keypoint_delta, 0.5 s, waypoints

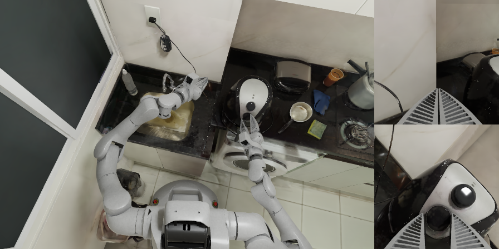R 334 1051 485, 3 30 95, 72 -67 19, 43. L 110 946 661, 57 43 70, 78 -1 -63, 0. Camera 1289, 1 92 40, 100 -1 0

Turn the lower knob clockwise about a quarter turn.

R500501500505495501495505498 L500500500
